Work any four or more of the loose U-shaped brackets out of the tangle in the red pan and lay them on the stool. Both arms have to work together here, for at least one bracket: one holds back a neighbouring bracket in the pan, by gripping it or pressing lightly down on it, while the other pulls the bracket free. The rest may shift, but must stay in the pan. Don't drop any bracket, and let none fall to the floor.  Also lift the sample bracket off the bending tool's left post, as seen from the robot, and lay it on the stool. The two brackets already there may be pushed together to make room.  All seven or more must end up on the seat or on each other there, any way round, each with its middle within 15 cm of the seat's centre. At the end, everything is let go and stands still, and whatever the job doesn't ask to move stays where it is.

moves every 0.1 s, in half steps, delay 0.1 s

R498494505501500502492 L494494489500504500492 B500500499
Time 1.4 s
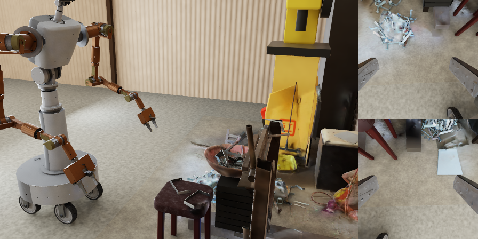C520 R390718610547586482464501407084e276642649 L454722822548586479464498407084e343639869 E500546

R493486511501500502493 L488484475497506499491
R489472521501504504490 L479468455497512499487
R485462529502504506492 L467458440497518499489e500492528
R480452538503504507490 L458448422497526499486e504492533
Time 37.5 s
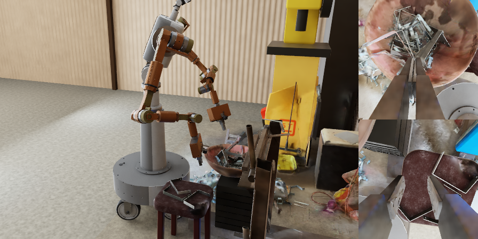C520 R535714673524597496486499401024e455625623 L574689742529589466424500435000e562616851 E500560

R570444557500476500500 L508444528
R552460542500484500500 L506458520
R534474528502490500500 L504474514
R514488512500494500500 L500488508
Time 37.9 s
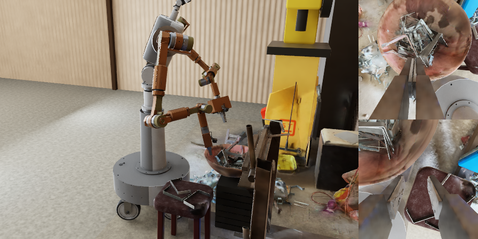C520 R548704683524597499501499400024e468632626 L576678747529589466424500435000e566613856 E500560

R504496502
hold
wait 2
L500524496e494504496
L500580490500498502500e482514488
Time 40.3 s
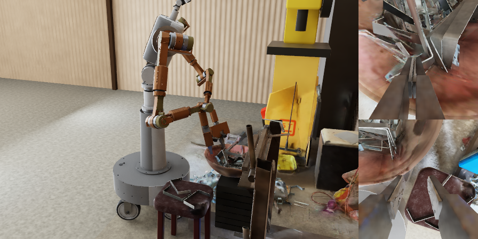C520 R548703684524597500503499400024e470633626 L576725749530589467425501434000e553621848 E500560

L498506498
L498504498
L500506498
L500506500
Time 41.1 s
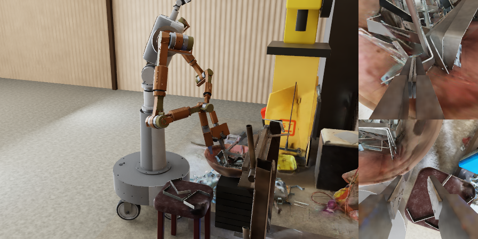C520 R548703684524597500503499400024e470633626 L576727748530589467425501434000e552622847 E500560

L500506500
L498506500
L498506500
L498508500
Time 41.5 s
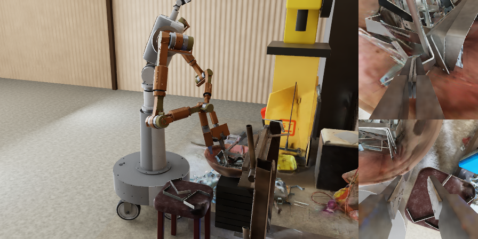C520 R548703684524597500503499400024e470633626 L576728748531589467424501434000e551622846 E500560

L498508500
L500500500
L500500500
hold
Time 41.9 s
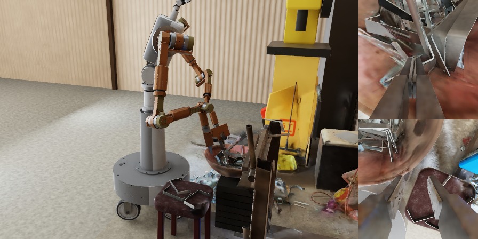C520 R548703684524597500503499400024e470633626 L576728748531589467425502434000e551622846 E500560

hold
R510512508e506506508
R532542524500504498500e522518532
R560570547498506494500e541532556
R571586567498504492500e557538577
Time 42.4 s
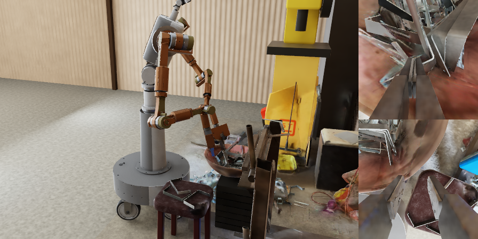C520 R552709687524597498502497400024e474635631 L576728748531589467425502434000e551622846 E500560

R571584577498500492500e559534581
R559568571498498494500e555526573
R539540550e537516548
R516516520e514506520
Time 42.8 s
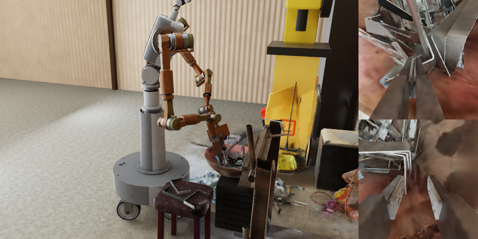C520 R566725701529596497502496400024e484641644 L576728748531589467425502434000e551622846 E500560

R504502504
hold
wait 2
R502508498
R504514498
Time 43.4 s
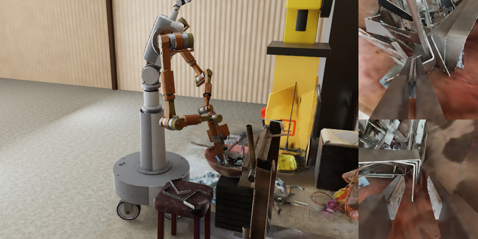C520 R567726703530595497502496400024e486642647 L576728748531589467425502434000e551622846 E500560

R506520500
R508526500
R506522500
R506522500
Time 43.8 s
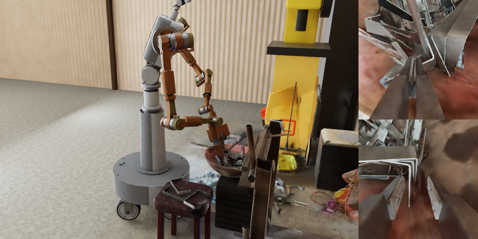C520 R568731702529596496502496400024e488642647 L576728748531589467425502434000e551622846 E500560

R508526500
R508522500
R506516500
R506516500
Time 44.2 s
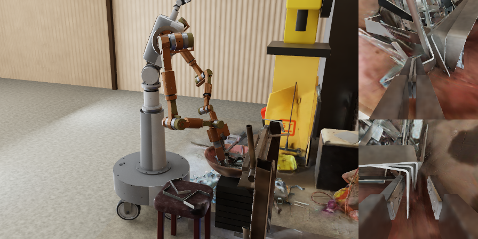C520 R570735702529596496502496400024e489643649 L576728748531589467425502434000e551622846 E500560

R502510500500500500475
R500502500498500500475
R500500498498498500491
R500500498500496500492
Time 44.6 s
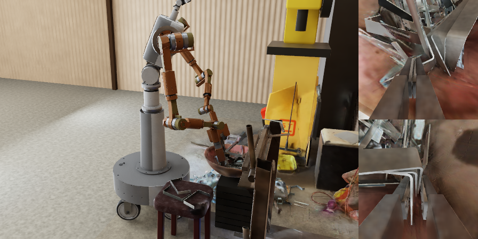C520 R571737703530595497500497400008e490643649 L576728748531589467425502434000e551622846 E500560

R500500498500498500492
hold
R500494496
R500488492
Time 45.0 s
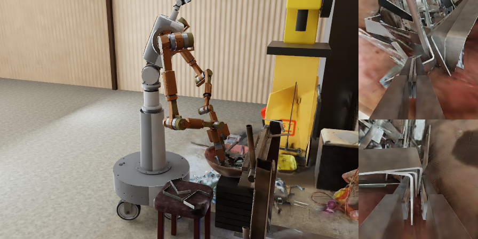C520 R571736703529596497500496400008e490643649 L576728748531589467425502434000e551622846 E500560

R500472486
R498460480
R494440474
R492424468
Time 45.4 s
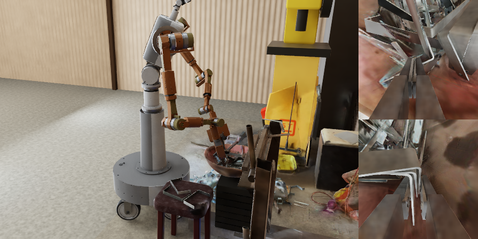C520 R570729701529596498503497400008e489642646 L576728748531589466424501434000e551622846 E500560

R486412458500500502493
R478406454500500506493
R465416444498496514493
R453428436496490520493
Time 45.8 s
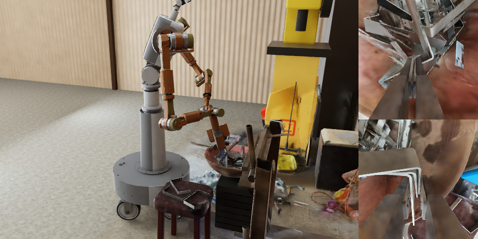C520 R566711691526597497506495400007e486639636 L576729747531589466424501435000e551622846 E500560

R445436427496488526493
R441438425496488528493
R443442427496488528493
R447446431496488528493
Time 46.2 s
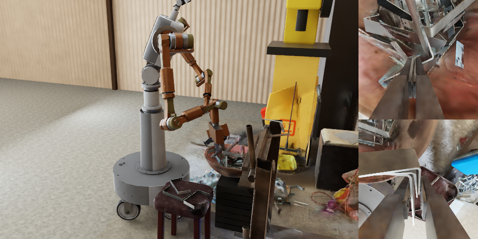C520 R554698677507600495517494402007e487636625 L576729747531589466424501435000e551622846 E500560

R461460448496492520493
R474474466498496512493
R488488484
R498496496
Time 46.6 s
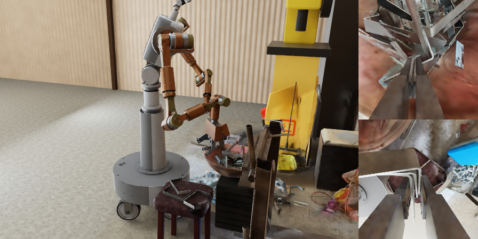C520 R547690668494600493525495403007e489633618 L576729747531589466424501434000e551622846 E500560

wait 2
R498506500500500500493e500500498
R494524500500496506493e506500500
R488548502500492514493e514504502
R482570500498488518493e522504502
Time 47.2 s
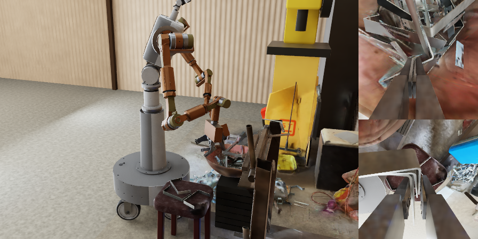C520 R545694667490599492528495404007e490633617 L576729747531589466424501434000e551622846 E500560

R478586496498482522493e528504502
R470598488498480526493e532506504
R466604476496482526493e534504504
R460604464494482528493e536504504
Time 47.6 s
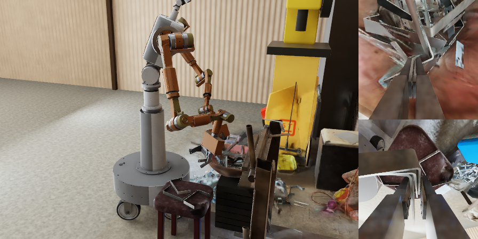C520 R540713666475596488542500409007e496634618 L576729747531589466424501435000e551622846 E500560

R460600452492482526493e538504504
R463590442492484524493e538502502
R465580434492488522493e534500502
R471566432492490518493e530500502
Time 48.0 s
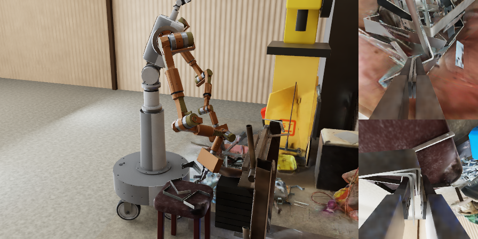C520 R531734655459589479553505415007e504634619 L576729748531589466424501435000e551622846 E500560

R477550438492492514493e526500502
R484534452492494510493e520500502
R492520470496498506493e514500502
R498508490e504500500
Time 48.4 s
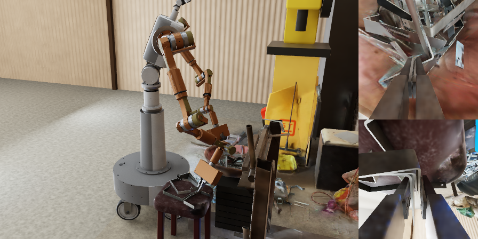C520 R527743643452583472558505419007e508634619 L576729748531589466424501435000e551622846 E500560

hold
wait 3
R500502500
R500506500
R500506500
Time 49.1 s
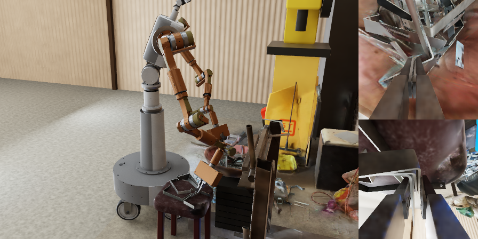C520 R527744642452583472558506418007e509634620 L576729748531589466424501435000e551622846 E500560

R498506500
R498506500
R500506500
R500506500
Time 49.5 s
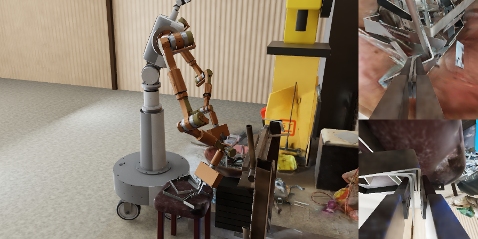C520 R527745642452583472557505418007e509634620 L576729748531589466424501435000e551622846 E500560

R500506500
R498506500
R498506500
R498506500
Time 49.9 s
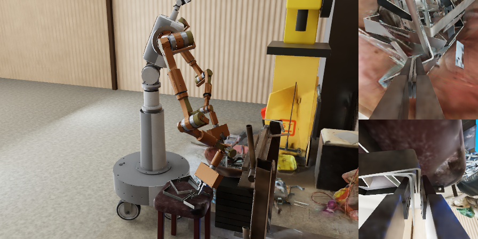C520 R527746642452583472557505418007e510635621 L576729748531589466424501435000e551622846 E500560

R498506500
R498506500
R500506500
R500506500
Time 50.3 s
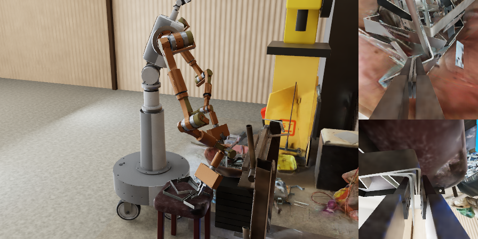C520 R527747642452583472557505418007e510635621 L576729748531589466424501435000e551622846 E500560

R500506500
R498508500
R498506500
R498504500
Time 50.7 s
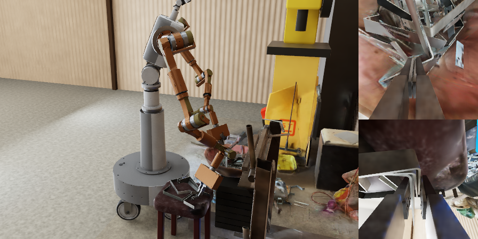C520 R527749642452583472557505418007e510635622 L576729748531589466424501434000e551622846 E500560

R498506498
R500508500
R500506500
R500500500
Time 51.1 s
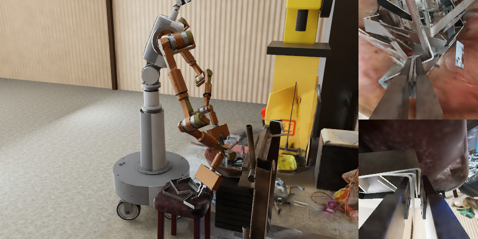C520 R527749642452583472557506418007e511635623 L576729748531589466424501434000e551622846 E500560

R500500500
hold
hold
R498500500500500500515
R498500500500500500515
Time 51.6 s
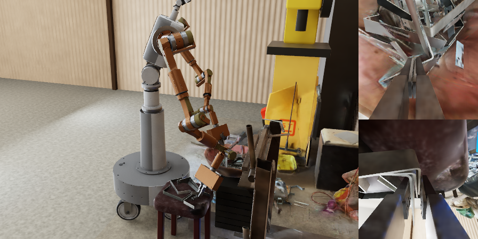C520 R527749642452583472558506418011e511636623 L576729748531589466424501434000e551622846 E500560

R500502500500500500507
hold
hold
hold
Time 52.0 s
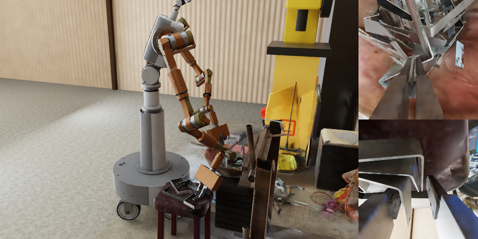C520 R527749641451583471558506419022e511635623 L576729748531589466424501434000e551622846 E500560

R502490500 L500494500
R504478502 L500488500
R512460514500502498500 L498476500
R518446522500504494500 L500466500
R528440542500510486506 L500452512
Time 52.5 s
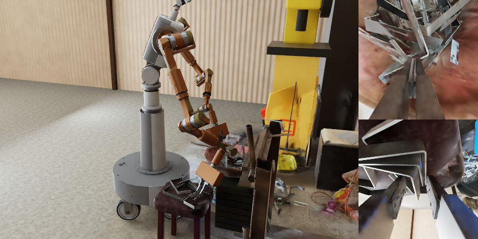C520 R530744645453584472557505418022e511635621 L574726748530589467424501435000e553622848 E500560

R533438560498516482506 L498446526
R539440576498520478508 L498442540500500498540
R541442582500520474506 L496438548500500498540
R539442584500520472508 L496438552500500500540
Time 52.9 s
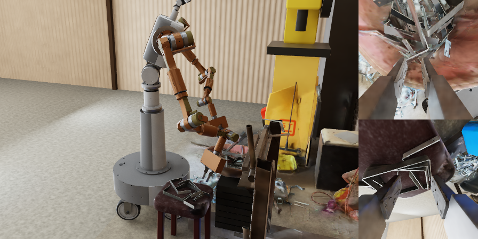C520 R538730658463590477546496411033e509634620 L573714753530589467424501435028e558619857 E500560

R539442584500522474506 L496438552500500500521
R541442586500522474500 L496438550500500500509
R543440586498520472500 L496438550
R541442584498520474500 L496440548
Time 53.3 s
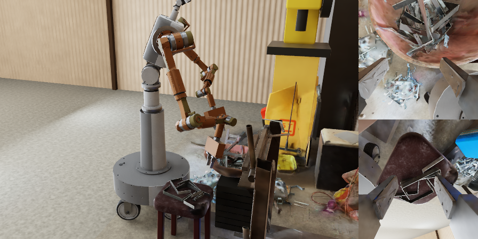C520 R546718675478596481529488405039e508637626 L571701764530589466424501435060e564617869 E500560

R537446578500520476500 L496444546
R528462558500514482500 L498460534
R518474540500508488500 L500474522
R508488518500504494500 L500488510
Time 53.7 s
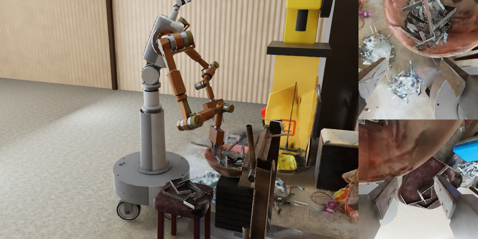C520 R553708689491598482515484402039e509640635 L570691772530589466424501435060e566614878 E500560

R502498504 L502496504
hold
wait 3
R504500502e502502504
R522496506496506492500e506504514
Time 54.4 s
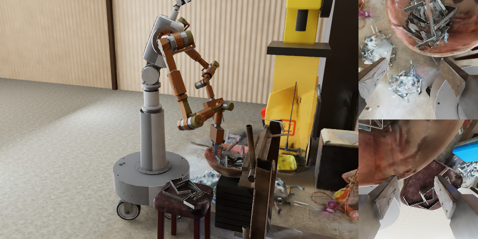C520 R554707691492598482514484402039e510640637 L570690773530589466424501435060e567613879 E500560

R544490512492514482500e510506526
R566480521492520474500e516508540
R584470527490524468500e518508552
R596458529490530460500e522508562
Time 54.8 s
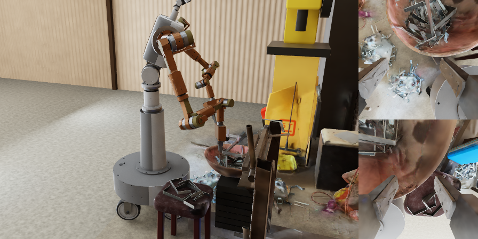C520 R564704693505597477500477403039e512641643 L570690773530589466424501435060e567613879 E500560

R604444533490534454500e523506568
R606432533492536452500e525504574
R606416537494538448500e525500578
R600406535496540446500e525498578
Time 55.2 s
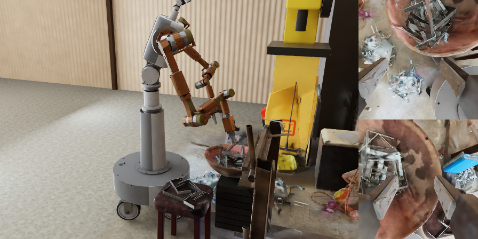C520 R586691699529589466466477409039e517642657 L570690773530589466424501435060e567613879 E500560

R592396533500538446500e523494578
R582390531502536446500e521492574
R568390526504534448500e520490570
R554394522504530454500e516488564
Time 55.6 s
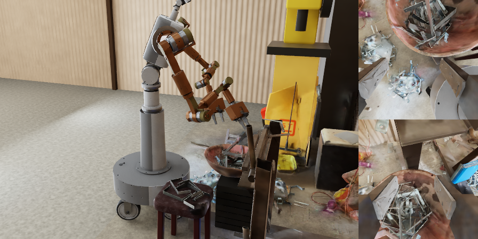C520 R605669705551573454435497424039e521641673 L570690773530589466424501435060e567613879 E500560

R542404518504526460500e514488558
R530418516504522466500e510488546
R518440512504516474500e508492534
R510466506502508486500e504496518
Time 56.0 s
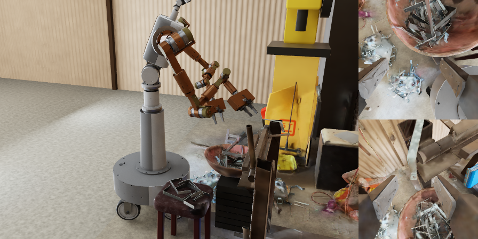C520 R613651708560559446425519437039e524639683 L570690773530589466424501435060e567613879 E500560

R504488502e500498506
hold
hold
hold
